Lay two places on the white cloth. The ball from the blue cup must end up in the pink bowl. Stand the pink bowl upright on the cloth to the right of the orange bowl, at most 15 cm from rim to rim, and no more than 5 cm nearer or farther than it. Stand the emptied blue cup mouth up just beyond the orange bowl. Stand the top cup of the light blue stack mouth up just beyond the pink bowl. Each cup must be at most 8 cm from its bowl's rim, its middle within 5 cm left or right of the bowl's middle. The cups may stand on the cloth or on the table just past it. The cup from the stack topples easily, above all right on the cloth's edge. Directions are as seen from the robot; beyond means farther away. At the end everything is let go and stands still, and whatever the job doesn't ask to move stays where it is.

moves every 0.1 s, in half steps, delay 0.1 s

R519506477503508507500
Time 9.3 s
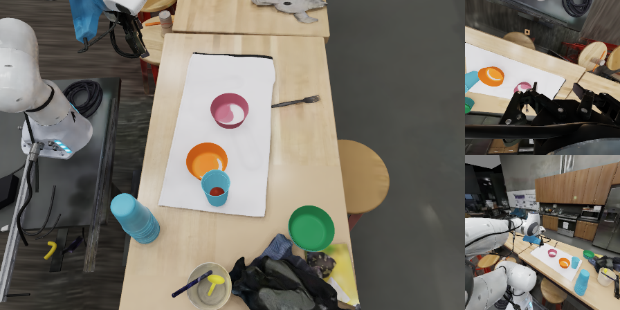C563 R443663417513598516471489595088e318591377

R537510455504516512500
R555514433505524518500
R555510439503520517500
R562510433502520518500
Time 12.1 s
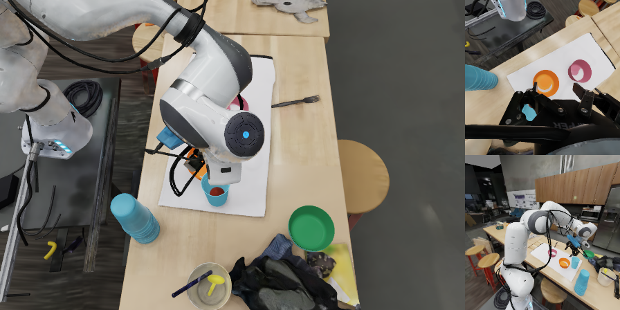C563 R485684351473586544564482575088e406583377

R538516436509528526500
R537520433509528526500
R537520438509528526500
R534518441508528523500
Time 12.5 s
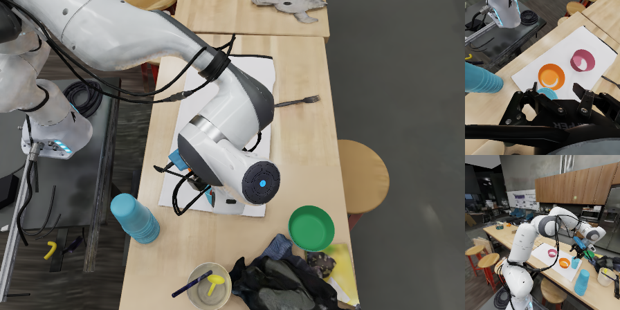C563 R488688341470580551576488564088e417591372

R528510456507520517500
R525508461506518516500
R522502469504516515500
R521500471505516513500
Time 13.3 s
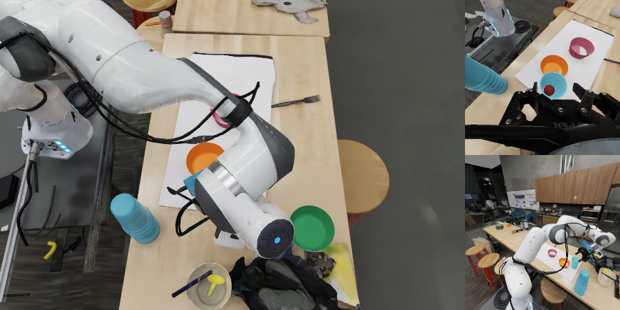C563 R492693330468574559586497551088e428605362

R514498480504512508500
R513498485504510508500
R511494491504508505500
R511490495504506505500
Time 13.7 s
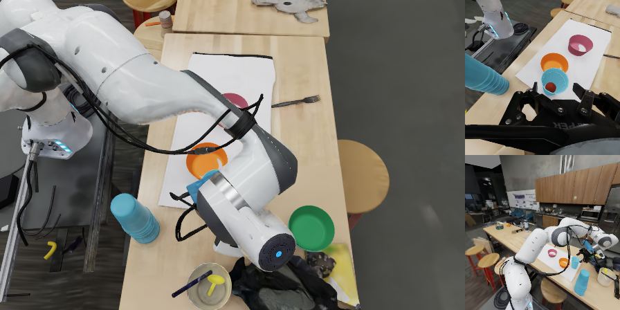C563 R493695328468573561588499547088e429608360

R508488499
R507488500
R507488500
R506490499
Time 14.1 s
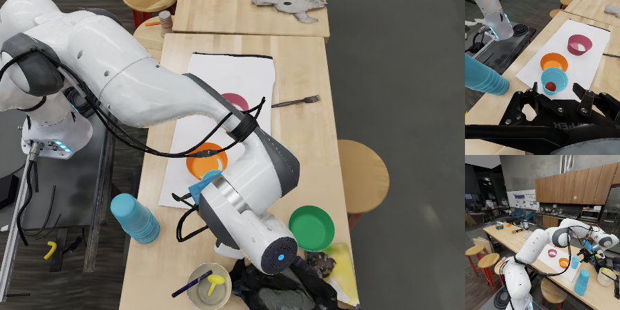C563 R493694327468572562589500546088e430610359

R503494500
hold
hold
hold
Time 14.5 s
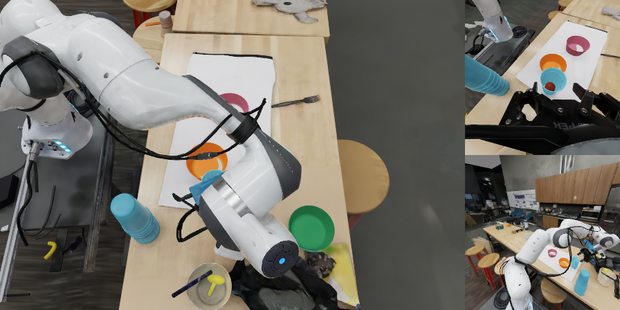C563 R494693327468571563589500545088e430611358

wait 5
R493522510
R489544519
R485562528
R483574532
R483564527
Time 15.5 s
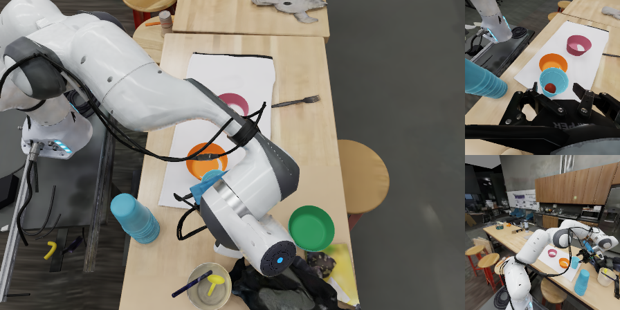C563 R493698330468570564590501544088e430611358

R487550522496496495500
R491532513496496495500
R493520507497496493500
R493512503497498493500
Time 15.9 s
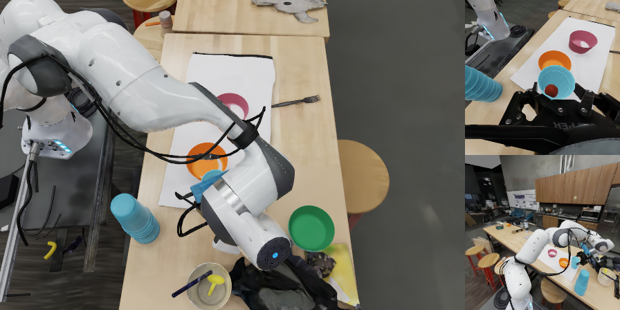C563 R492705333467569564590502544088e431611360

R494510501496498492500
R494508501496498492500
R495506504497498493500
R495504504496498495460
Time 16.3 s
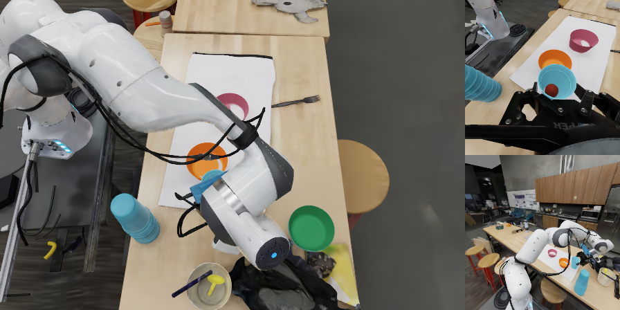C563 R492706333467570564590501544088e431611360

R494502505498498496460
R492500504498498496460
R492498504498498499460
R493498500498500499460
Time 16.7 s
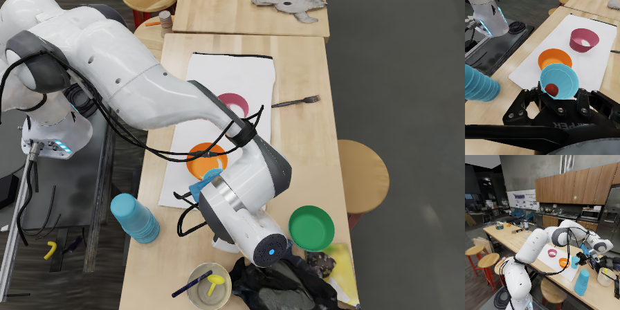C563 R492706333469571563589499545070e431609361

R494500498499500502460
R497466498496500499460
R497434498491500499490
R494406501479502492490
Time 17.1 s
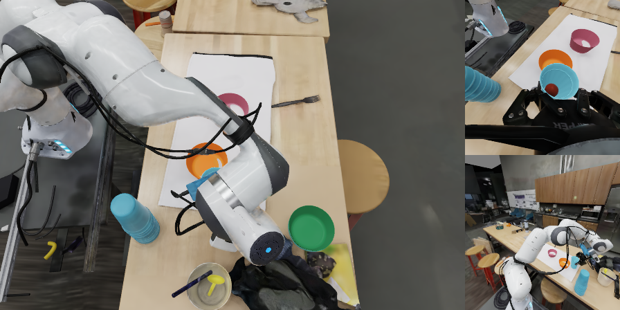C563 R491705333469572562589499545070e429606363

R489392505468504490490
R487398518458506487490
R487410532454508485490
R494440554453510484490
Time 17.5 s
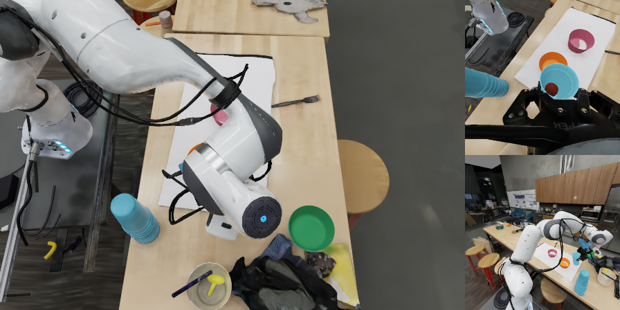C563 R492691332475583550590500544070e421595369

R499464570451510483490
R503486583451510483490
R507496588451510483490
R511504589454510482490
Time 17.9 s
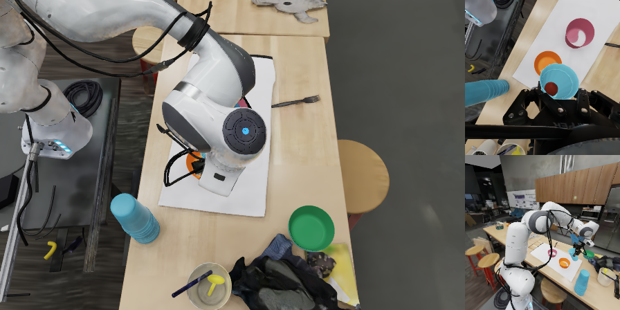C563 R494686342485595528591502541070e405582379

R517510588455510480490
R514506566464508485490
R517512563469508485490
R523516558469508485490
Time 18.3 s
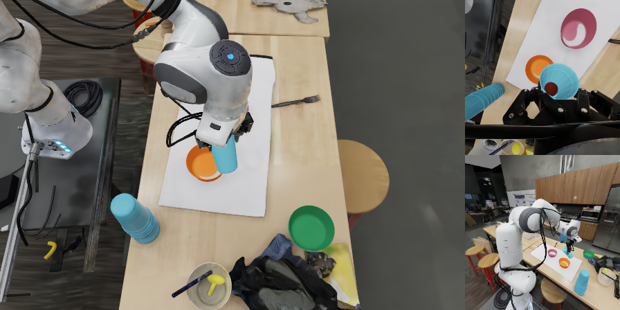C563 R496688356494600508592503539070e394577384

R529520560466510486490
R534522566466510486490
R536522570466510486490
R537520563469508485490
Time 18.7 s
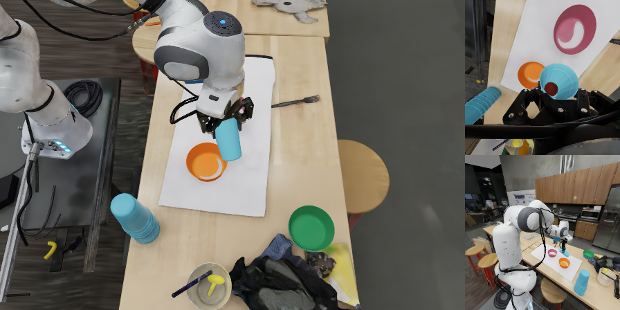C563 R499693367501600492593502536070e391576386

R533512540476508488490
R532512527478508489490
R533510519480508491490
R536512515480508493490
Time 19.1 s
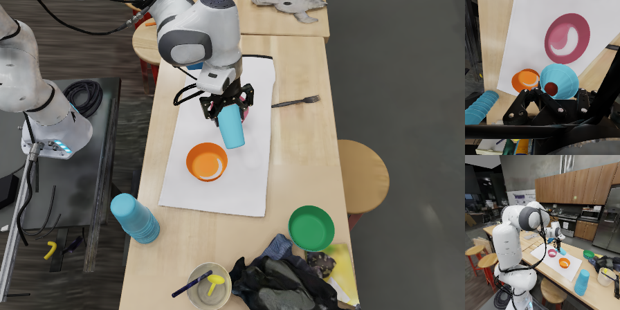C563 R501696377507598480594501535070e392576389

R536512515482508495490
R536512511485506494490
R537510507486506495490
R537508504486506495490
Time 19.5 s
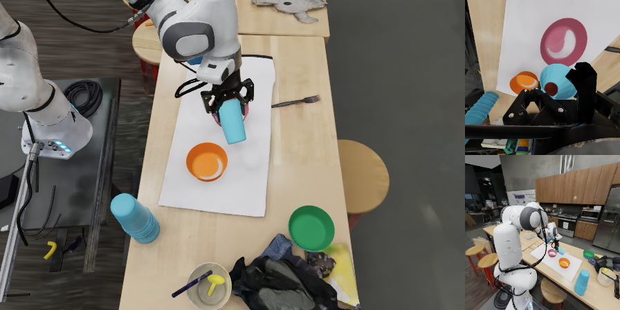C563 R502698381509596474594500534070e393576391

R535506503488506496490
R538506502488506496490
R538504502488506496490
R538502498491506496490
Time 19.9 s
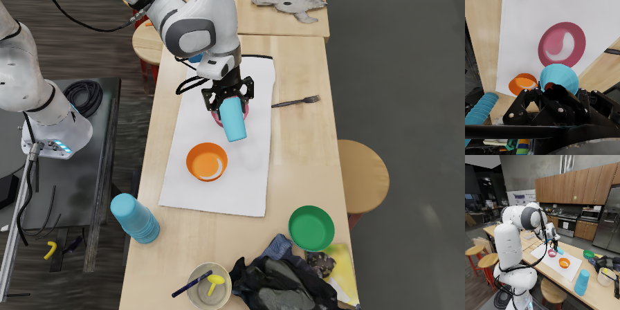C563 R502699384510595471594500533070e394576392

R537500492491506496490
R538498488492504497490
R536496487492504497490
R536496487494504498490
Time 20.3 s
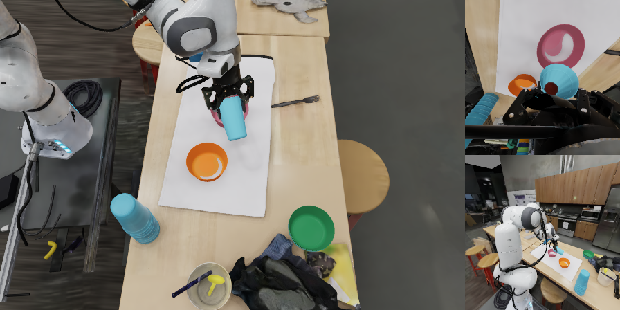C563 R502700385511595469594500533070e395577392

R536496487494504498490
R532496489494504498490
R525498488496504499490
R514496490
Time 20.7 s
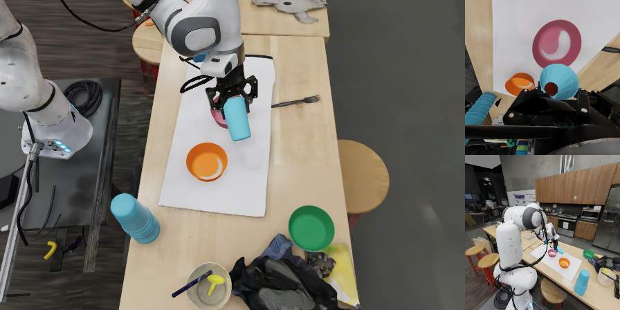C563 R506700384512594468595499532070e397577393

R505496493
R495494497
R493494500
R492496501
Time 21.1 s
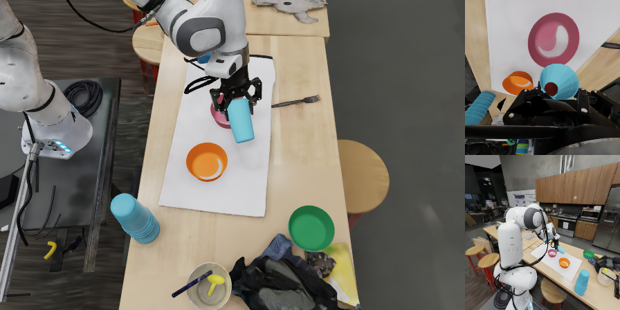C563 R508700383511594467595500531070e399578394

R492496501
R494496501
R494496501
R494496501
R494496501
R494496501
R494498501
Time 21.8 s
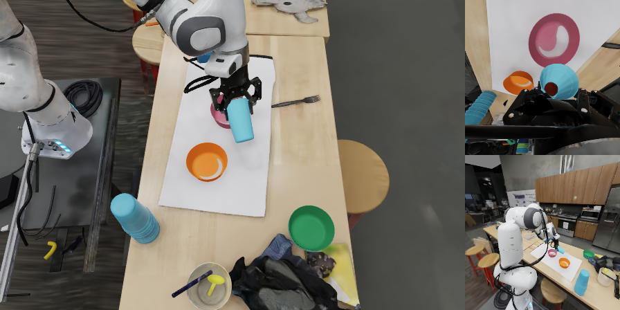C563 R507700383511594466595500531070e399578394

R494500501
R494502501
R494502501
hold
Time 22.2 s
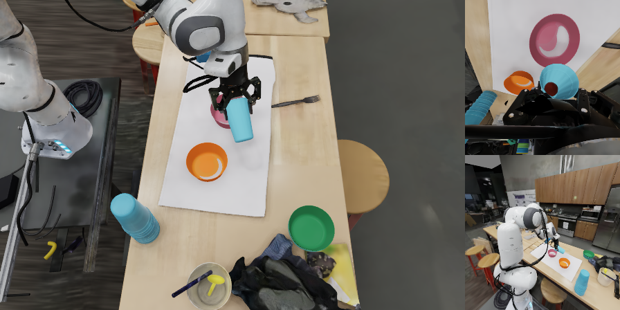C563 R507699383511594467595500531070e398578393

hold
hold
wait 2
R501506498485500494490
R500510497470500491490
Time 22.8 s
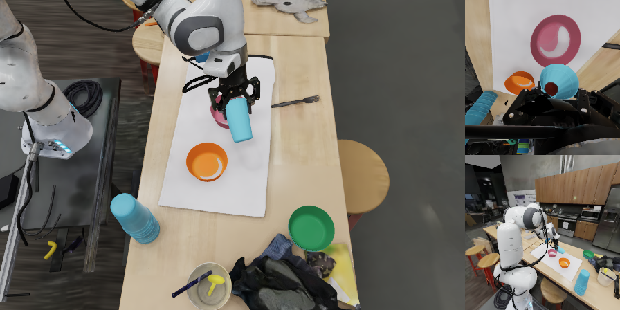C563 R506699383511593466595500531070e398578393

R496514499458500487490
R492518504453500487490
R497518508452502485490
R501516508450502484490
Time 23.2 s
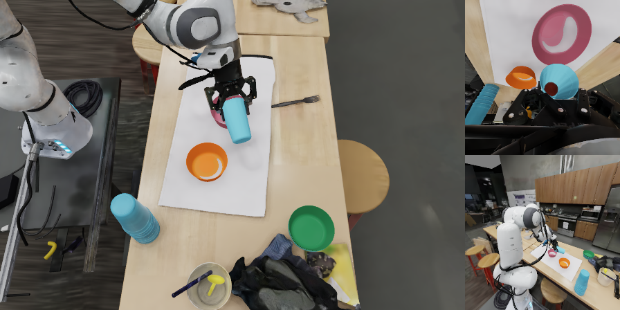C563 R505700382517584448595500532070e398578395

R506512512448502483490
R508510516447500482490
R510508517448500483490
R513508519448500483490
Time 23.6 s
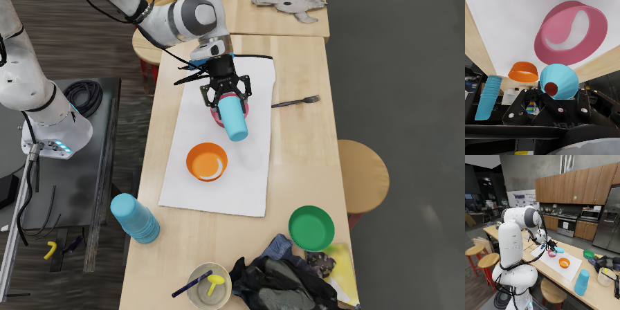C563 R502700383523566429595500531070e401580401

R518508515460500487490
R520510517462500488490
R520508517460500487490
R520508514464500489490
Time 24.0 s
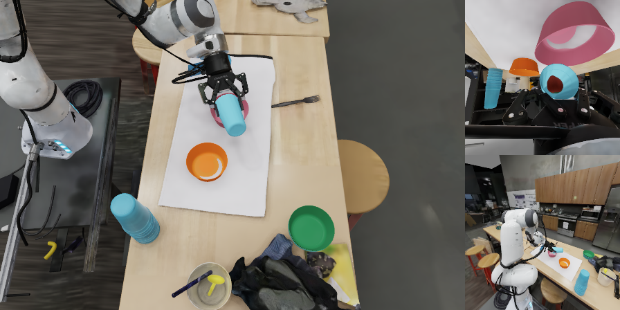C563 R502700385527549417595500531070e405583408

R520510514474500492490
R519510511483500496490
R520508507490500498490
R519504504494498498490
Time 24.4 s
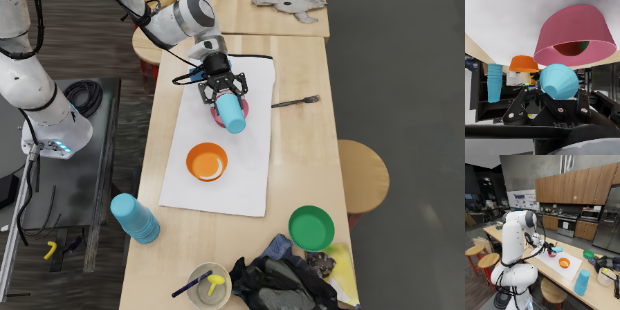C563 R502701386528539412595500530070e408587413

R518504505
R517506504
R512506504
R508506503
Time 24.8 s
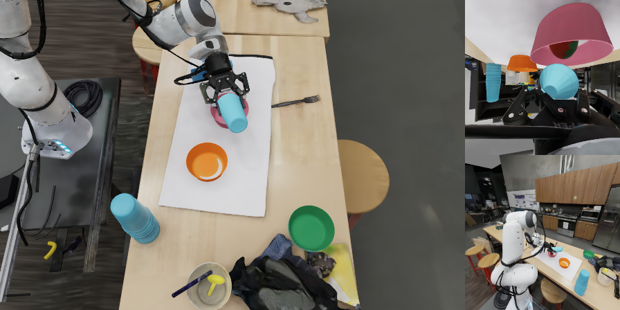C563 R503701387529538412595500531070e409587414

R506504502
hold
hold
hold
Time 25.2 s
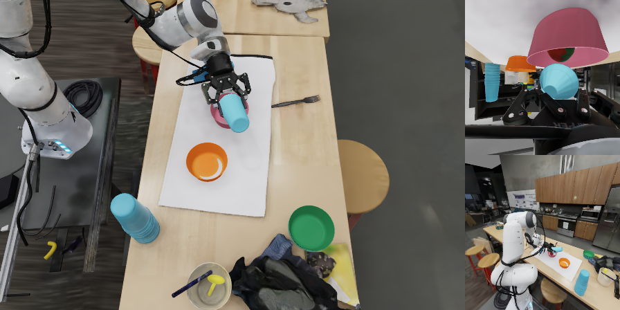C563 R504702387529536412595500531070e410589415

R497498498
hold
hold
hold
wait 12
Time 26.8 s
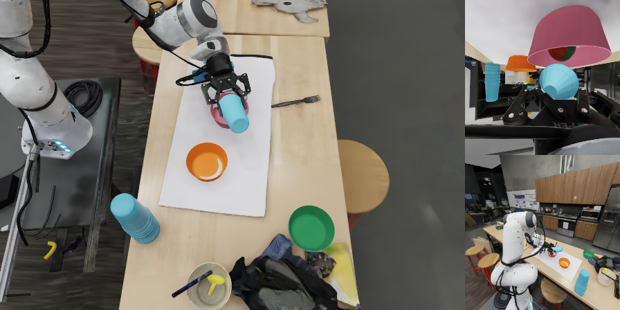C563 R504702387529536411595500531070e410588415

hold
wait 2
R503496495515500506490
R505490489532500510490
R507486483547500516490
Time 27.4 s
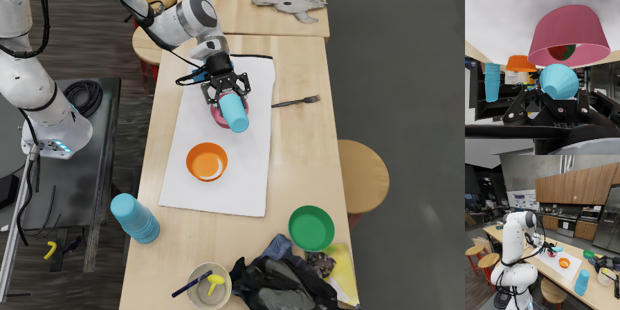C563 R504701387529538412595499532070e409587413

R503482475554502521490
R498480474558502522490
R498484479558502522490
R496488485559500520490
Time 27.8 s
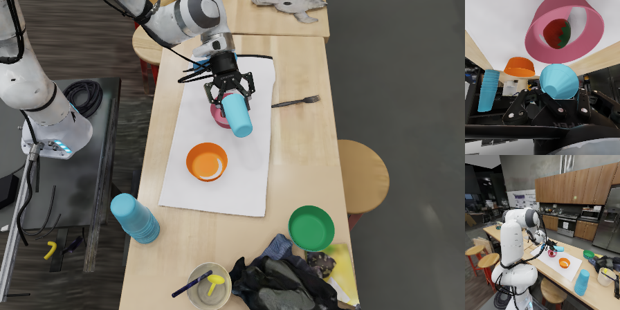C563 R506699384525560424595499531070e404582404

R495490489559500520490
R494490491558500519490
R493486493557502516490
R493484493557502513490
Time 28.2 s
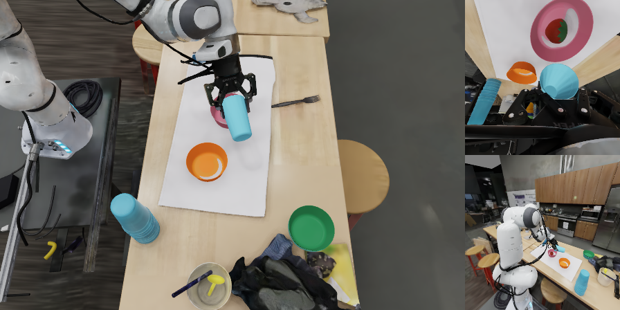C563 R505697382517581444596500530070e397578396

R493482493557502513490
R494482491558504512490
R497480490558504512490
R500480490556504510490
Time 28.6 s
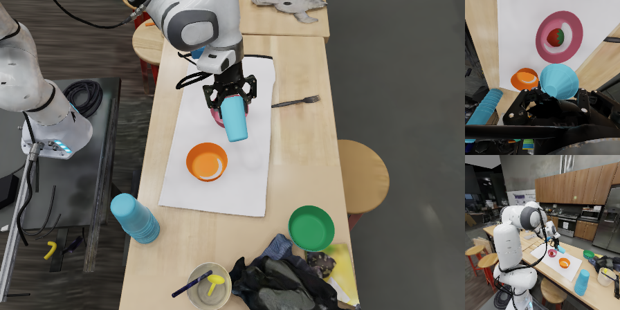C563 R503694380509595469596500527070e393576391

R504478491555504509490
R509480487555504509490
R512482484555504512490
R523494475555504512490
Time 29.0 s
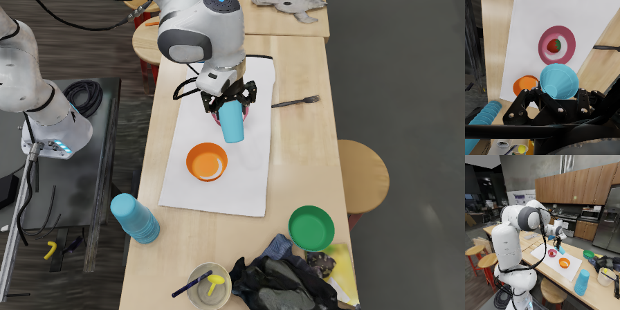C563 R501692379504600497597497524070e391575388

R535506464554504514490
R550522454554504514490
R559536448554504516490
R565542446556504515490
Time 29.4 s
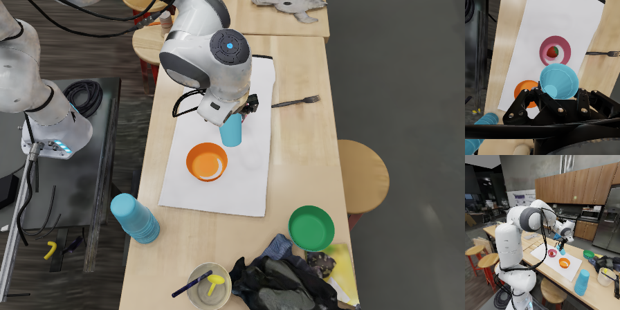C563 R501690375498597526598496520070e396577386

R569546444556502515490
R572546443554502514490
R572544446552502512490
R564536462540502509490
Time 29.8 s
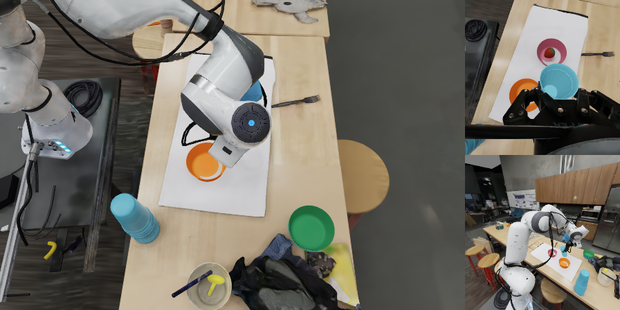C563 R505695367492586551599499517070e412585381

R557540472531500505490
R549540483524500505490
R544538490522500503490
R539534490520500502490
